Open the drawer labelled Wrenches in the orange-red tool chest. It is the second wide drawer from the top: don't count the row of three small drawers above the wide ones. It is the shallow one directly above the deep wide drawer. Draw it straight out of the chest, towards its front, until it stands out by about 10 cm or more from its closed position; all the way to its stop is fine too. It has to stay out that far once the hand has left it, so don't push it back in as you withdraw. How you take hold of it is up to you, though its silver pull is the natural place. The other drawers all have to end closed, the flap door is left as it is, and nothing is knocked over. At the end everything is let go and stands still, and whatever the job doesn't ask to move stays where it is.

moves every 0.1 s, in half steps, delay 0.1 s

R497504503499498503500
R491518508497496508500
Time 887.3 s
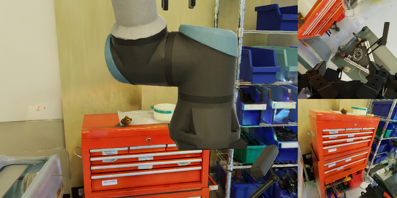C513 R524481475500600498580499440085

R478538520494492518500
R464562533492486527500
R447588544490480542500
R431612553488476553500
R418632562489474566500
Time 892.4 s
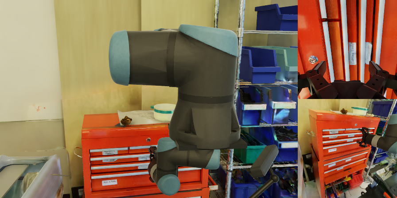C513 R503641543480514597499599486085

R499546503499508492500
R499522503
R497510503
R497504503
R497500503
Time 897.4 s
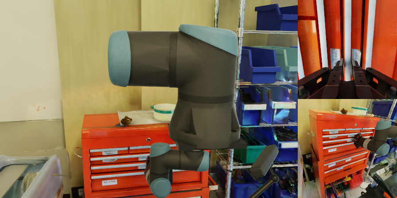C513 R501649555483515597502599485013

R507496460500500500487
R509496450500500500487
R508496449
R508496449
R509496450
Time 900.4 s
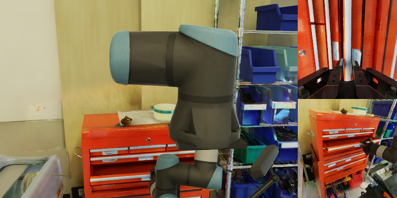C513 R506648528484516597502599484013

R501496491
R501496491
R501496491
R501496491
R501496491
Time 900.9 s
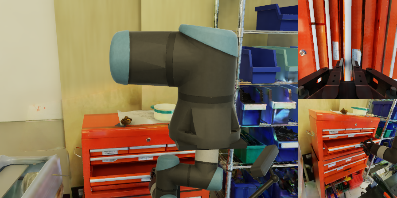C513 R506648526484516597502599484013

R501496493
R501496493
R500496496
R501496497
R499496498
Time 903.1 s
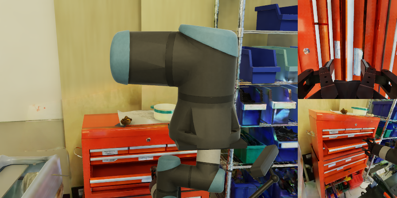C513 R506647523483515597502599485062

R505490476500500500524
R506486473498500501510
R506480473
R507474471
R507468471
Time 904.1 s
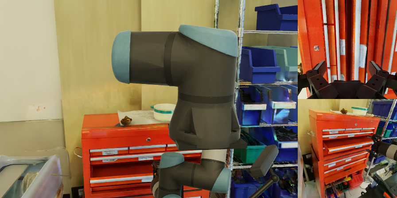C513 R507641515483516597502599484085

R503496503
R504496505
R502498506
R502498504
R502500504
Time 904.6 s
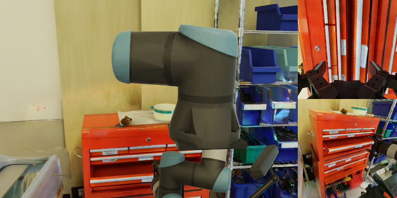C513 R508640515483516597502599484085

hold
hold
hold
hold
hold
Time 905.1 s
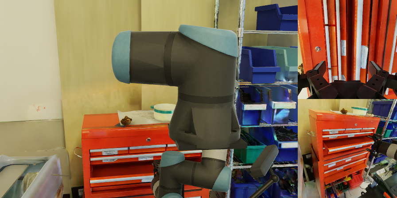C513 R508640515483516597502599484085

hold
hold
hold
hold
hold
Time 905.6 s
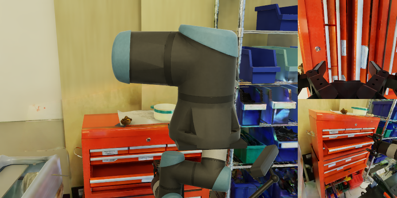C513 R508640515483516597502599484085

hold
hold
hold
hold
hold
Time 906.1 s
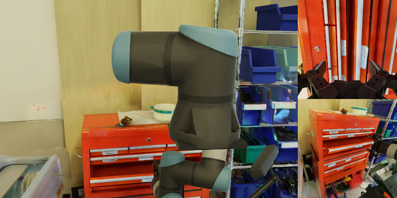C513 R508640515483516597502599484085

done
